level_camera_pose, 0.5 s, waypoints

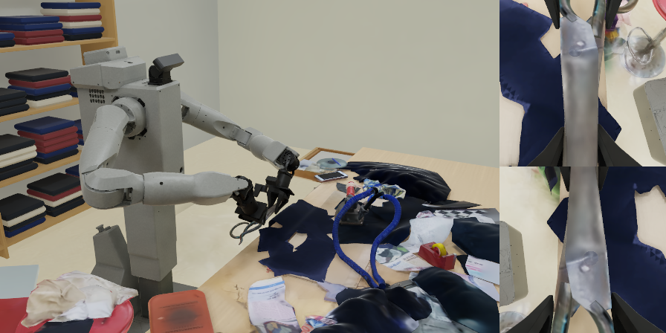R 29 772 1532, 29 82 49, 86 0 -51, 47. L 89 774 1629, -33 75 -58, -86 0 51, 25. Base. Camera 881, 0 34 94, 100 0 0
R507693633529582549586500449047 L522693657467575442414500551025 B500500500

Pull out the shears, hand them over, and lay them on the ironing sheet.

R509691633531581549586498449070 L521697658465576445414498551000
